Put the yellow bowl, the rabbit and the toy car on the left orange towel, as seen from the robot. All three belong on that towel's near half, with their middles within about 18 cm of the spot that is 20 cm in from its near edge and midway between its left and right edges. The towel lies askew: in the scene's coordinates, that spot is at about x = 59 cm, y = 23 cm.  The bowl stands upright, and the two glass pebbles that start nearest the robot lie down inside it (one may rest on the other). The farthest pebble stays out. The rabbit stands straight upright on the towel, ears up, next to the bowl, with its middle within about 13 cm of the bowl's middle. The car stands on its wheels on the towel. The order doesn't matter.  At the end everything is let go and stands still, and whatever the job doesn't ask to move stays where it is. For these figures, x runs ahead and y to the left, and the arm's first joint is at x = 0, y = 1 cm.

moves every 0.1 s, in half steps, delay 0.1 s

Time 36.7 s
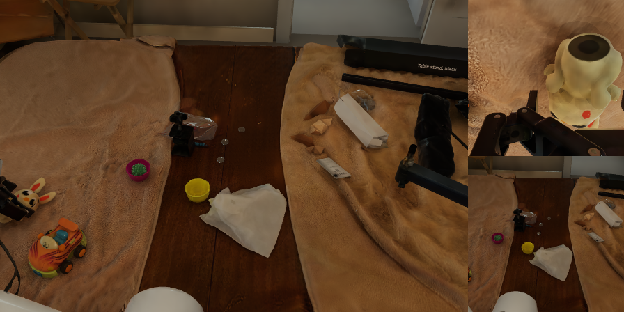C545 R374717429526589537435488575089e405602312

hold
hold
R500500496488500512500
R500500496476500521500
R498498496466498532500
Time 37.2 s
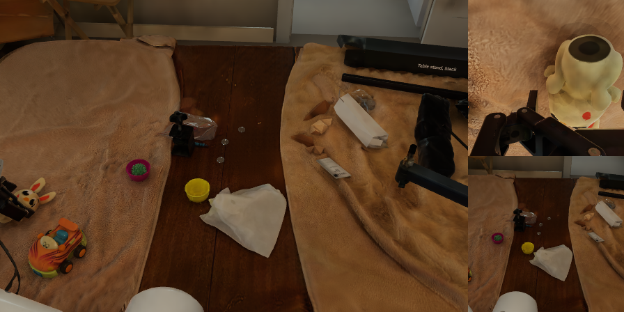C545 R374718428524590535435488575089e406601314

R498492496462498538500
R494486496460496540500
R492484490458496539500
R491488484457496537500
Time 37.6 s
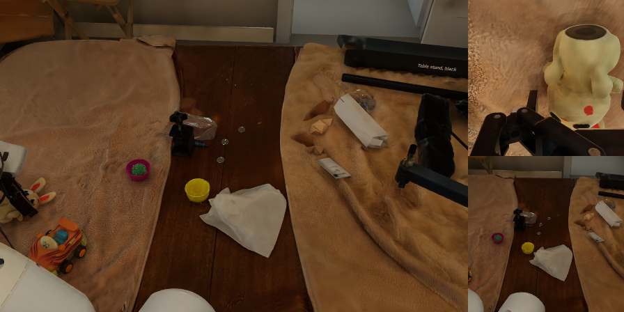C545 R374718430507598519436490576089e414596325

R490492480457496537500
R490496480456496536500
R492500480456496536500
R492502482456496536500
